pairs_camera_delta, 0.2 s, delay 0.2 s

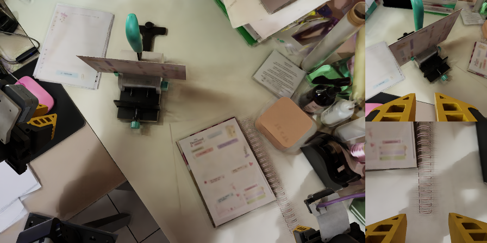R 257 208 625, -15 -12 98, 93 -35 10, 37. L -225 -11 519, 53 -46 71, 76 63 -16, 14. Camera 758, 0 -23 -97

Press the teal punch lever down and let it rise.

R: position x=-6 y=+7 z=+3 rotation rx=-1.0 ry=-0.3 rz=-0.2 grip=+1 | L: position x=+0 y=+0 z=+0 rotation rx=-0.1 ry=+0.0 rz=+0.0 grip=-1
